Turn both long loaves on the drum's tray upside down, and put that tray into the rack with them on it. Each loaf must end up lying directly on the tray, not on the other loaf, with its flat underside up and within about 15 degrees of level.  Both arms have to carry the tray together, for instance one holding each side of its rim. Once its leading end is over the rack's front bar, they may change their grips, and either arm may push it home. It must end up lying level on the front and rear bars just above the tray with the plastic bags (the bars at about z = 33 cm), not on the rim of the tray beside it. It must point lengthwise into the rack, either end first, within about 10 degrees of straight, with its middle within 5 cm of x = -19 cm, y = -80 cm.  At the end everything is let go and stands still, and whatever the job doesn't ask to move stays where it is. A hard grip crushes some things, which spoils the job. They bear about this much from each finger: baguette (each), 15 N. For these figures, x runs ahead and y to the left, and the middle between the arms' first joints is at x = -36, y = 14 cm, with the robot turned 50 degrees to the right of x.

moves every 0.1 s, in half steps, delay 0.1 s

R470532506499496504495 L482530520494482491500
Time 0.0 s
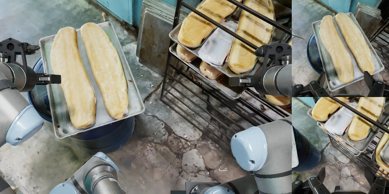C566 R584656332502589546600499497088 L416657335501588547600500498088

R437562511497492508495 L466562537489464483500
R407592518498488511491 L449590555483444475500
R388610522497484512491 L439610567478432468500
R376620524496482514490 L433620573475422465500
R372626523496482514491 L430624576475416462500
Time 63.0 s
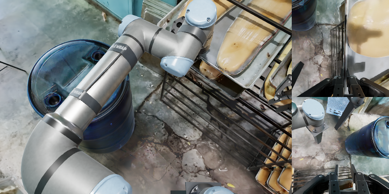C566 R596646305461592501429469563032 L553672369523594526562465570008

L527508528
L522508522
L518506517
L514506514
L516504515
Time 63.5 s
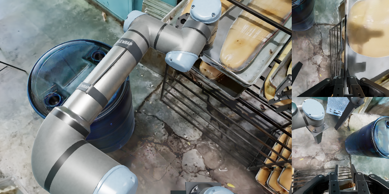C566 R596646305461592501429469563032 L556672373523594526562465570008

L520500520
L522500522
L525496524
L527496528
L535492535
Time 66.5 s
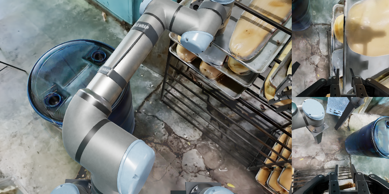C566 R596646305461592501429469563032 L567669384522594525562466571026

L499492497
L500500500
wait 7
L498478496500500500506
L494458494500500500506
L489444488500500500506
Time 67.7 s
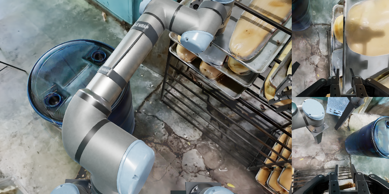C566 R596646305461592501429469563032 L567668384522594525562466571026

L485432483500500500506
L474434471
L465438462
L446444440
L431448423
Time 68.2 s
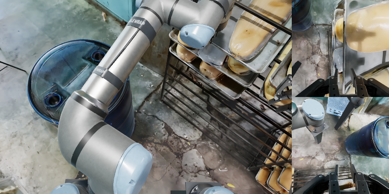C566 R596646305461592501429469563032 L564659381523594525562466570032

L412458401
L397464387
L416474409
L440484434
L465492462
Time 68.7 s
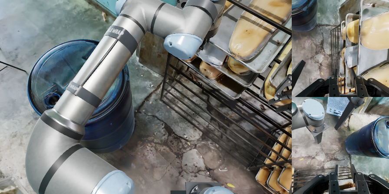C566 R596646305461592501429469563032 L552653367522594525562466570032

L483496482
L491498492
L497500498
hold
hold
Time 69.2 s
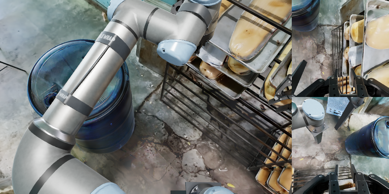C566 R596646305461592501429469563032 L548652363522594525562466571032

hold
hold
hold
hold
hold
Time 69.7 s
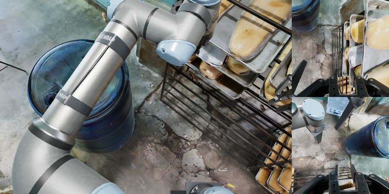C566 R596646305461592501429469563032 L548652364522594525562466571032

hold
hold
hold
hold
hold
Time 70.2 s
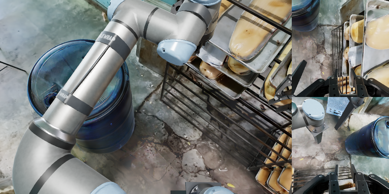C566 R596646305461592501429469563032 L548652364522594525562466571032

hold
hold
hold
hold
hold
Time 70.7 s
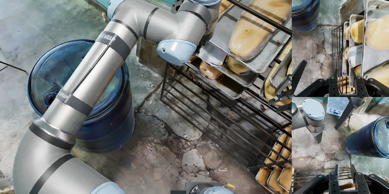C566 R596646305461592501429469563032 L548652364522594525562466571032

done
